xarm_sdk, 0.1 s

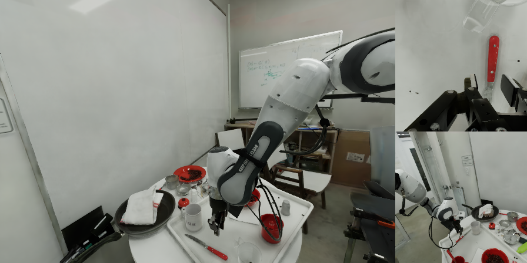R 629 103 104, 2 3 -100, 5 100 3, 32. Camera 392 565 649, 54 -80 -25, -84 -55 -6
arm.set_servo_cartesian([628.7, 103.1, 104.1, 178.2, 0.8, 177.3])
arm.set_gripper_position(329)

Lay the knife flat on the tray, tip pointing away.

arm.set_servo_cartesian([647.4, 114.8, 80.3, 180.1, -0.1, 176.7])
